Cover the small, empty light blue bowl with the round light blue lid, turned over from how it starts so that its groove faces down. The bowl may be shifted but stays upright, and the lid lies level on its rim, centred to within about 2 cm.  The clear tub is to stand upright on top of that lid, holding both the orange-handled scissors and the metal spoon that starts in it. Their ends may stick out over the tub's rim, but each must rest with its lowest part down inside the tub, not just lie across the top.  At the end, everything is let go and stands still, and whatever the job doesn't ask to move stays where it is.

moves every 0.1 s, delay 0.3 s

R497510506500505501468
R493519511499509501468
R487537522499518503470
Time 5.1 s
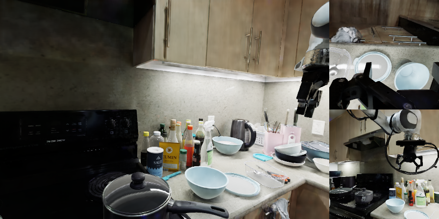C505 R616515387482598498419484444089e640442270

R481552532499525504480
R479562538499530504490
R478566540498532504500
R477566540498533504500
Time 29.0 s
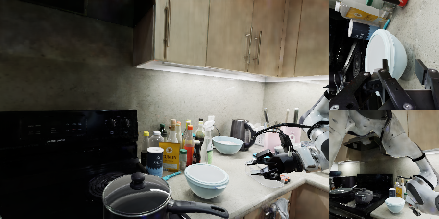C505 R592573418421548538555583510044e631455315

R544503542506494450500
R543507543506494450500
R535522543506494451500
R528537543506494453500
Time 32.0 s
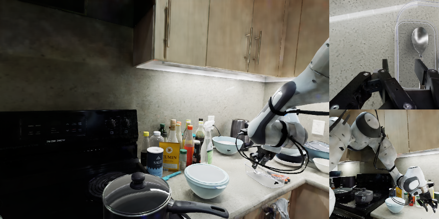C505 R616584442503590543596485525044e608464321

R502528518e490526522
R501526519
R500524518
R499518515
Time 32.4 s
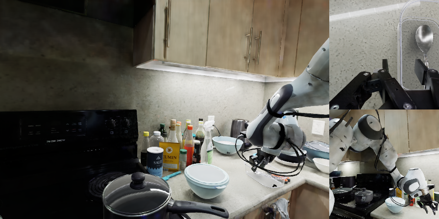C505 R616589443502591542596487525044e607467323

R500513513
R501508510
R502506509
R502505507
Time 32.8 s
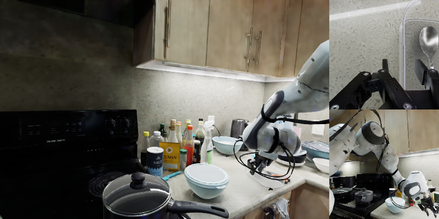C505 R615594446502591541596486526044e606470327

R501506507
R501506506
R501504505
R501502503
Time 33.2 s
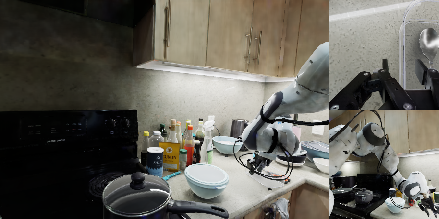C505 R615594447502591542596486526044e606471328

R500500502
hold
hold
hold
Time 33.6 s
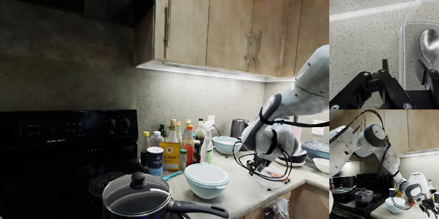C505 R616596448502591542596486526044e606473329

hold
hold
hold
hold
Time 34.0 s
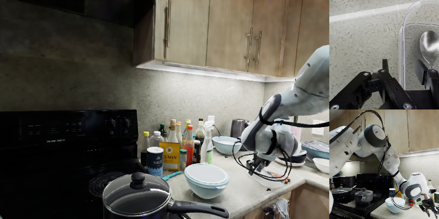C505 R616595448502591542596485526044e606473329

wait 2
R500500498500500500460
R500500498500500500460
R500500498500500500460
R500500498500500500468
R500500498500500500478
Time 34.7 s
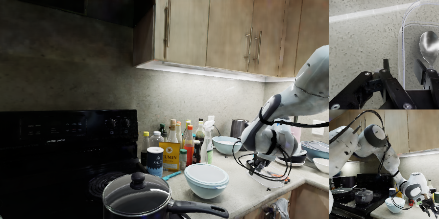C505 R616595448502591542596485525032e606473329

R500500498500500500488
hold
hold
hold
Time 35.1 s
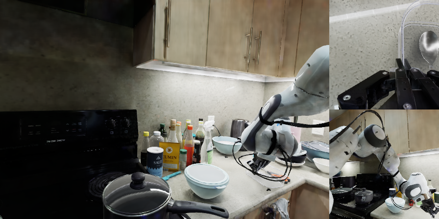C505 R616595448503590543596485525004e606473329

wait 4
R500493498
R500486499
R496467497500498500496
R492448496500496500496
R474438485499489500496
R459435474498483500496e504458453
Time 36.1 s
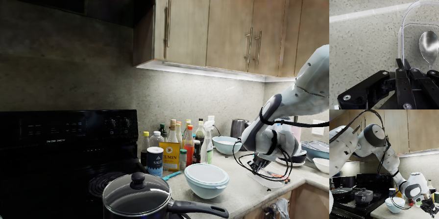C505 R616594448503590543596485525004e606471327

R443442462498477500496e508457449
R435450454498473500496
R431458450498471499496
R432462449498470499496
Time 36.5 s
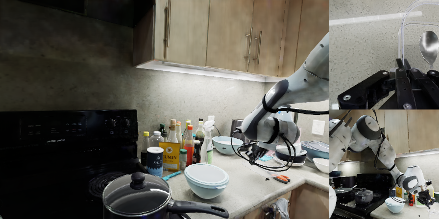C505 R605578444497589545591484537004e606463318

R432467450498470499496
R432470451499470499496
R432476452499471498496
R432481454499472498496
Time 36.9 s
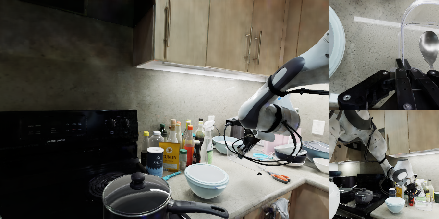C505 R583568430485590542577484562004e609454306

R432487455499474498496
R433492457499475498496
R441496463500478498496
R449499469500481498496
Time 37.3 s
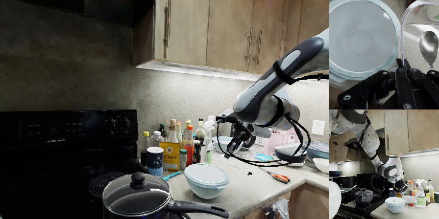C505 R560563416474590536556484581004e611450299

R464499480499486499496
R476498488499490499496
R488497497499495500496
R495496502
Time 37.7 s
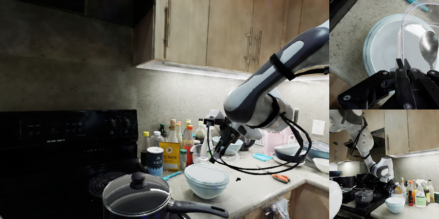C505 R543563403468590530538483591004e610449296

R498496504
R499496505
R499496505
R499496505
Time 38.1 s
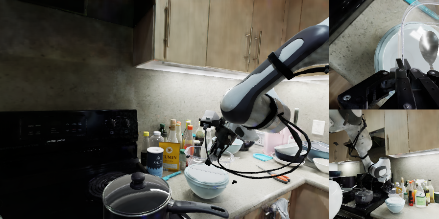C505 R540564401467590529534483592004e609449295

R499495506
R500496505
R500498504
R500500502
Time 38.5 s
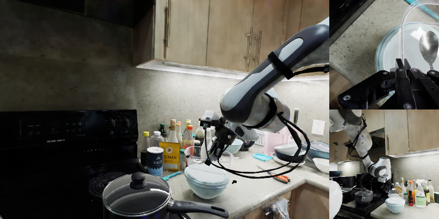C505 R540563402467590528534484593004e609449295

hold
R500502500
R500502500
R500502501
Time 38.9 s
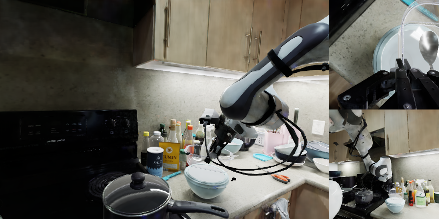C505 R540562402467590528534484593004e610449295

R500502501
R500502501
hold
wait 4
R499504500
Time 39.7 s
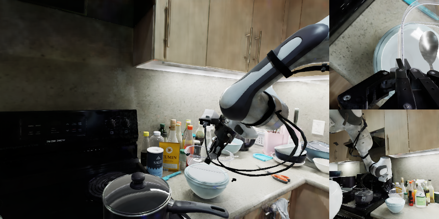C505 R540563403467590528534484593004e609449296

R499509500
R498513499
R497516499
R497515500
R496514501
R497509502
R498505503
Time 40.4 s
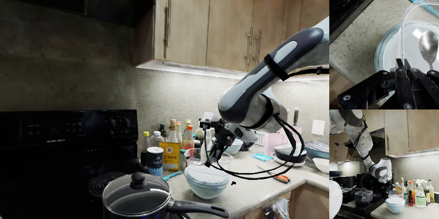C505 R540567402467591526533485593004e608450297

R499501503
R499499503
R499498503
R499498503
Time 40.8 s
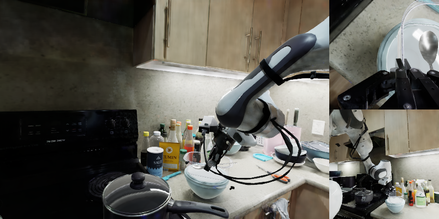C505 R539569401467591526533485593004e606451298

hold
hold
hold
R501501499
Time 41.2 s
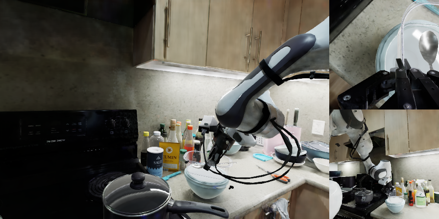C505 R539569402467590527534484593004e606451298

R501501498
R501501498
R501501498
R501500498
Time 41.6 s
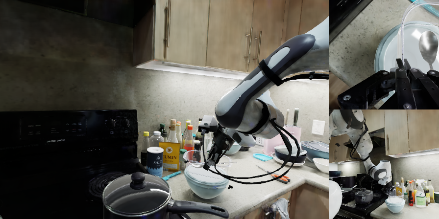C505 R539569402467590528534484593004e606451298

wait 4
R500499499500500500540
R500499499500500500540
R500499499500500500540
R500500498500500500533
R500500498499500500523
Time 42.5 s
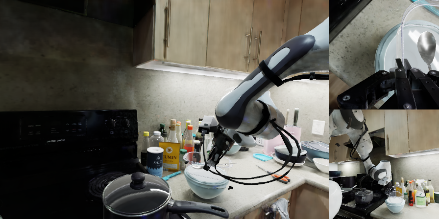C505 R539569403467590528534483592015e606451298

R500500498499500500514
R500500498499500500506
R500501498
R501501498
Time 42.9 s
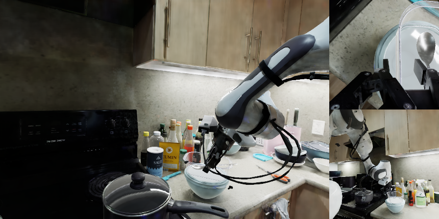C505 R539569403467590529534483592048e606451298

R501501498
R500500498
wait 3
R503492496
R506484493
R512470490
R518458487
R535458497499506500500
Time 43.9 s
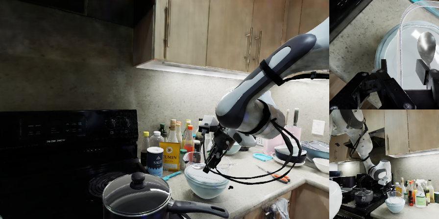C505 R539568402466590528534484593048e608450297

R550463507498511501500
R565477522498516502500
R573488533497519502500
R575496541497521502500
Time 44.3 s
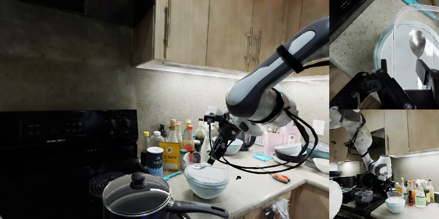C505 R546556401467590529536484592048e615447292

R574499545497522502500
R571499547497522503500
R568498551497522504500
R567500555498522503500
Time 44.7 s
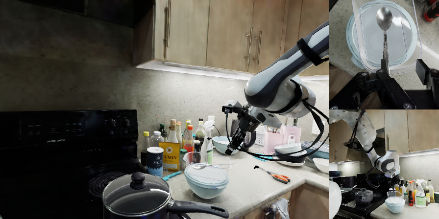C505 R569553411470590533553486584048e622445291

R568503558498522503500
R567510559498521502500
R567515559498520502500
R567523559498519501500
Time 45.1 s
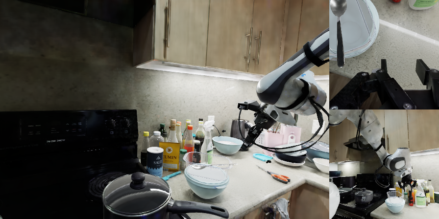C505 R590552423474589537570491571048e623446295

R566528560498517501500
R565535559498516500500
R564540559498515500500
R562545558499513500500
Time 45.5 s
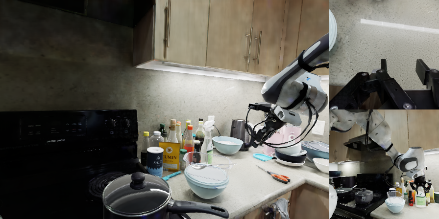C505 R611555435478589540584496555048e620450304

R560549557499512500500
R559552556499512500500
R559553556499512500500
R552556552499511501500
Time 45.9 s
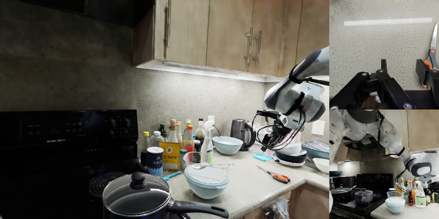C505 R630566447483590541591499541048e618459318

R546560549500509501500
R530554538500506501500
R517547529500503500500
R506531522
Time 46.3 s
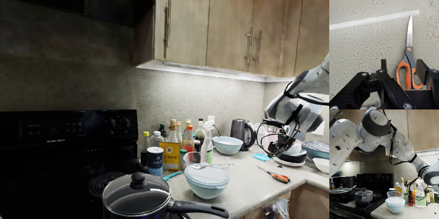C505 R646579458487590541596500529048e619470331

R501517518
R500508515
R502505512
R503505510
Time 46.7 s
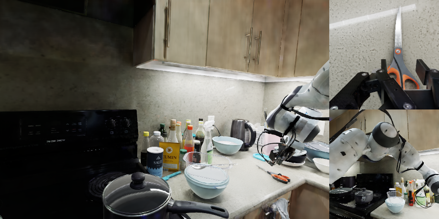C505 R650590462489591540596500527048e621479338

R503507508
R503507506
R501505503
R500502502
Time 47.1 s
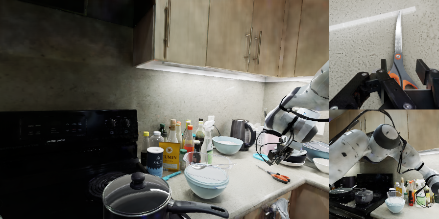C505 R650590465488590542596500527048e621481339

hold
R499498500
R500498499
R500498498
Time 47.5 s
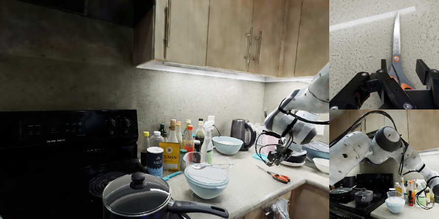C505 R650592466488590542596500527048e622482340

R500499498
R500499498
R500499498
R500499498
R500499498
R500505500500501500510
R499512501500501500510
R499519503500502500508
R499525505
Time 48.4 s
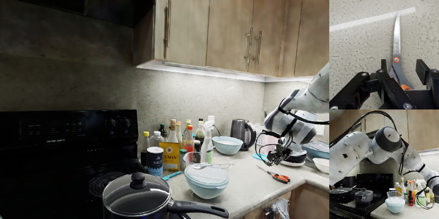C505 R650591466488590542596500527050e621483340

R501528508
R501528511
R502525513501502499500
R502522514
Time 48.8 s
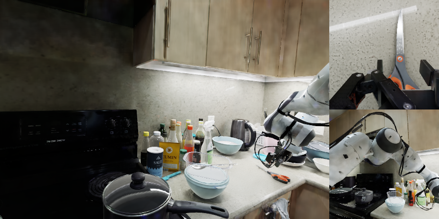C505 R649596465488590541597501526059e621485341

R503515513
R502509511
R502505510
R502503508
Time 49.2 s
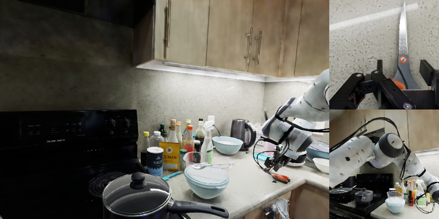C505 R649602466488591541597501525059e621488343

R502503507
R502503507
R502504506
R501503504
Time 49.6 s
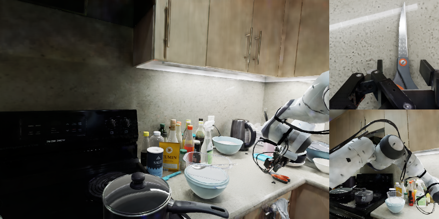C505 R649602467488590541597501525059e622490344

R501502502
R500501501
hold
hold
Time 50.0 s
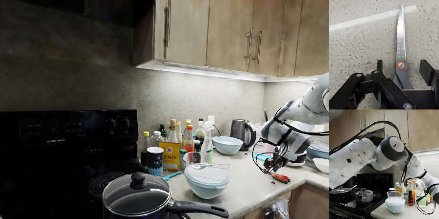C505 R649604469489590542597500525059e622491345

hold
hold
hold
hold
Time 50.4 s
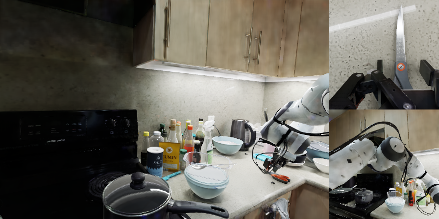C505 R649604469489590542597500524059e622492345

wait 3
R500499499500500500460
R500499499500500500460
R500499499500500500460
R500499499500500500460
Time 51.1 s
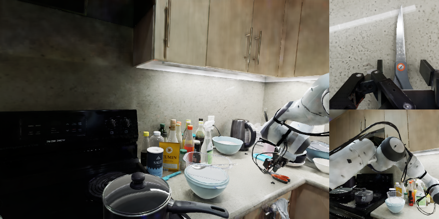C505 R649604469489590542597500524056e622492345

R500499499500500500464
R500499499500500500474
R500499499500500500479
R500499499500500500479
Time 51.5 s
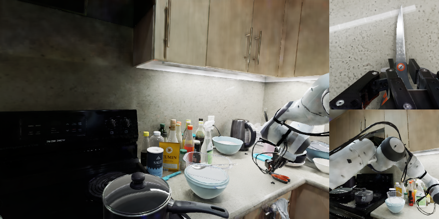C505 R649604469489590542597500524022e622492345

R500499499500500500479
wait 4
R497487497
R495474496
R483454489499496499490
R471438481497492497490
R457432470494487496490
R447432461492484496490
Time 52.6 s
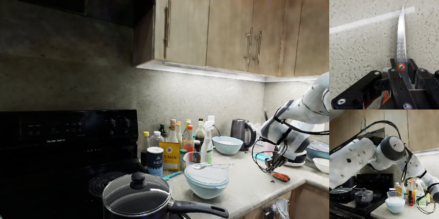C505 R649599470489589543597500524022e621488343

R442438454490482496490
R442444450489481496490
R442451448489481496490
R442454449489481495490
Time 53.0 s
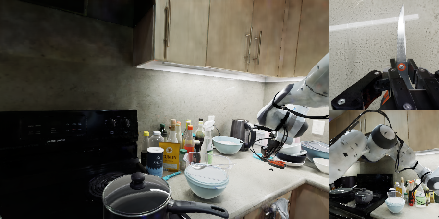C505 R635579465488591540592495538022e616476334

R441458449490481495490
R440460449490481494490
R439463449490481494490
R439466449490481494490
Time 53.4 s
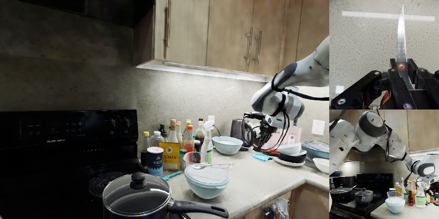C505 R616564454486594530582495556022e613464323

R438469450491482494490
R439472451491482493490
R438478451491482493490
R437482451491482493490
